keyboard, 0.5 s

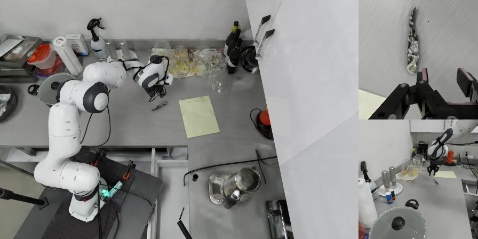R -133 1247 815, -3 100 3, -57 -4 82, 45. Camera 1328, 0 89 45, 100 0 0

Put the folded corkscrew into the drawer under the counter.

> d1 s1 x1
